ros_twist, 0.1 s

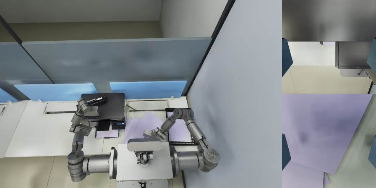R 268 -81 42, 6 13 -99, -36 -92 -14, 82. L 393 408 302, 2 1 -100, 0 -100 -1, 82. Camera -103 21 1447, 53 -2 -85, -3 -100 0

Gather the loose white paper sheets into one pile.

right_twist: {linear: {x: -0.016, y: 0.020, z: -0.048}, angular: {x: 0.00, y: 0.00, z: 0.00}}
right_gripper: {position: 0.082}
left_twist: {linear: {x: 0.000, y: 0.000, z: 0.000}, angular: {x: 0.00, y: 0.00, z: 0.00}}
left_gripper: {position: 0.082}
